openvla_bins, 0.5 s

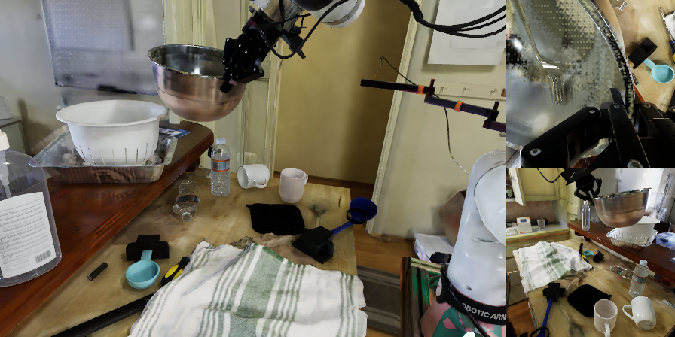R -62 -187 739, -59 69 42, 51 72 -47, 7. Camera 539, 5 -92 -39

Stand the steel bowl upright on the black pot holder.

162 161 143 122 126 121 1
